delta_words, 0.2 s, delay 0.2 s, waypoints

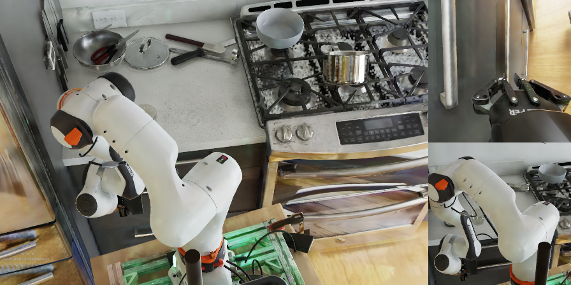R -294 1585 1022, 22 77 60, 13 59 -80, 27. Camera 1381, 0 78 62, 100 0 0

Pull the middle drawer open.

R right 2 up 4 near 1 tipaway 0 close 1
